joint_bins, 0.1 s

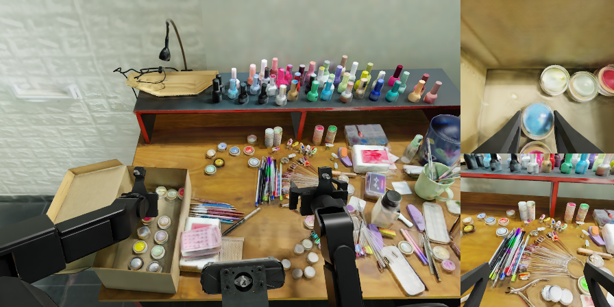R joints -4 6 -1 -121 -5 -1 53, 446 -227 158, 95 1 -32, 1 -100 1, 99. L joints 62 -47 -92 99 88 45 -21, 514 234 36, 64 -11 -76, -14 -99 2, 33. Camera -42 19 855, 66 -4 -75, -9 -100 -2

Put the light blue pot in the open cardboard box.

128 128 128 128 128 128 128 251 128 128 128 128 128 128 128 0
